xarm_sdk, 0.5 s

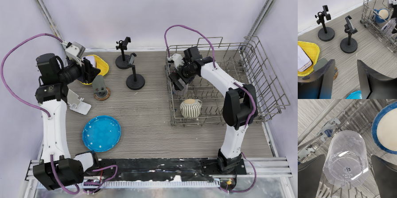R 420 -135 110, 36 37 -86, 76 -65 3, 86. L 340 264 342, 78 -56 -27, -57 -82 2, 40. Camera -173 32 968, 50 1 -87, -1 -100 -1
right.set_servo_cartesian([420.1, -134.5, 110.0, 177.7, -30.9, 50.7])
right.set_gripper_position(839)
left.set_servo_cartesian([339.7, 264.2, 341.5, 176.3, -74.1, -31.5])
left.set_gripper_position(394)

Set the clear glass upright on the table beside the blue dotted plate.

right.set_servo_cartesian([420.2, -134.6, 110.0, 177.7, -30.9, 50.7])
right.set_gripper_position(344)
left.set_servo_cartesian([339.7, 264.2, 341.4, 176.0, -74.0, -31.2])
left.set_gripper_position(386)
